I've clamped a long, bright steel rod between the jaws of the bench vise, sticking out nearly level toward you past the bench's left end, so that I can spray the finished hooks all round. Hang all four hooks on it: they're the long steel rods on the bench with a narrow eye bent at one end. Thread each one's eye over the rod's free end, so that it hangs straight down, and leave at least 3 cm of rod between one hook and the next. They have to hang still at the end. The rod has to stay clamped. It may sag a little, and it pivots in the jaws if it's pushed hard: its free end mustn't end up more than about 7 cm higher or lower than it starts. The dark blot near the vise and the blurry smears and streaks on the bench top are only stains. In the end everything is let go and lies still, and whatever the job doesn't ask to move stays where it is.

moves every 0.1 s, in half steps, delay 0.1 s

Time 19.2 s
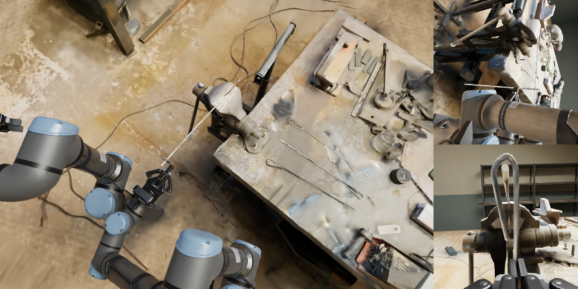C575 R457787308561502579579504439006 L341731331586550500550414494088

R524504534500502500495
R525504536
R525504536
R525504536501502498495
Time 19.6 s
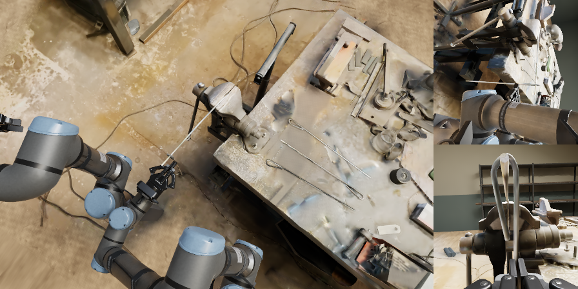C575 R460787312562502579579504438006 L341731331586550500550414494088

R524504534
R524504534
R525504533500502500495
R525504533
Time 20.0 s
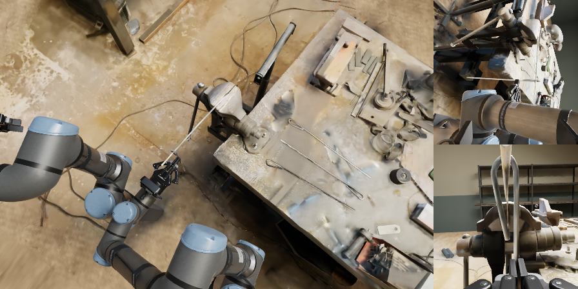C575 R464788316562501578578503438006 L341731331586550500550414494088

R525504533500502500495
R525504536
R525504536501502498495
R525504536
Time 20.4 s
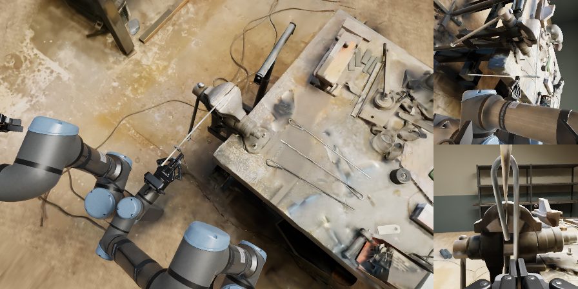C575 R467789320563501578578503437006 L341731331586550500550414494088

R524504534502502501495
R524504534
R524504534502502501495
R524504534
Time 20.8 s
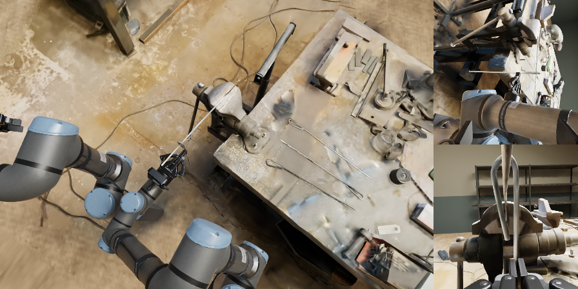C575 R470789324564501577577504436006 L341731331586550500550414494088

R524504534500502500495
R520502526
R518502525500502500495
R517502524500504500495
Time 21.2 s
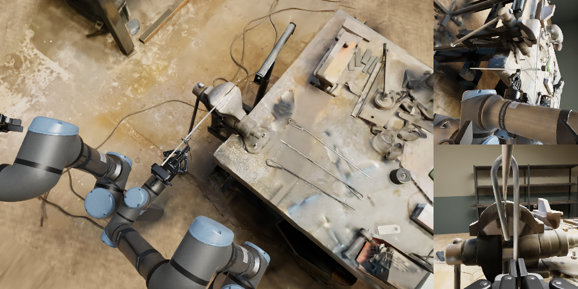C575 R473790328564501577577504436006 L341731331586550500550414494088

R514502521
R514504521
R514504521500504500495
R512504520
